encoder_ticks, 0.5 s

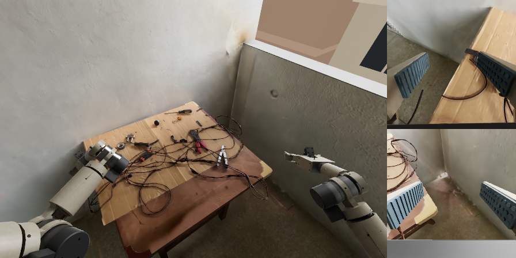R joints 118 -87 69 83 -9 -58 -153, 593 -438 137, 81 -1 -59, -3 -100 -1, 76. L joints -117 -110 101 -59 54 85 -84, 563 493 80, 30 59 -75, 89 -46 0, 65. Base. Camera 75 -2 762, 73 0 -68, 1 -100 0
3390,1053,2828,2989,1944,1383,305,76,721,791,3202,1375,2659,3015,1088,65,0,0,2048

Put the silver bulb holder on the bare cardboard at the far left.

3390,1053,2828,2989,1944,1383,305,76,722,791,3202,1375,2659,3015,1088,65,8,3,2016
